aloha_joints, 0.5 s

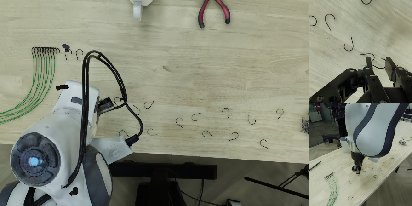R joints 14 34 2 -127 -6 163 -7, 523 153 53, 3 0 -100, -47 88 -1, 28. Camera 645 -10 751, -15 2 -99, 1 -100 -2
[0.242, 0.597, 0.029, -2.209, -0.105, 2.841, -0.121, 0.32]

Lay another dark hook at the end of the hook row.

[0.305, 0.732, -0.033, -1.956, 0.041, 2.696, 0.207, 0.00]
